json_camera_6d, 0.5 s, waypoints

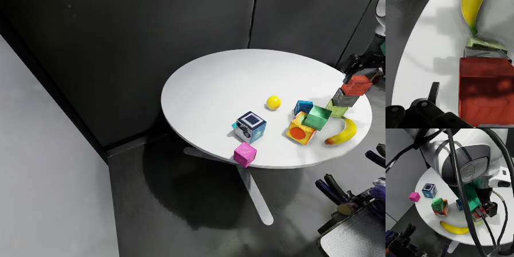R 602 -162 620, 9 69 72, -98 -6 19, 88. Camera 524, -8 -70 -71
{"arm": {"position": [0.602, -0.162, 0.620], "rotation": [-0.169, 0.719, -0.674, -0.981, -0.057, 0.185], "gripper": 0.088}}

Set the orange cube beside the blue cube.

{"arm": {"position": [0.600, -0.163, 0.624], "rotation": [-0.175, 0.715, -0.677, -0.981, -0.066, 0.183], "gripper": 0.088}}
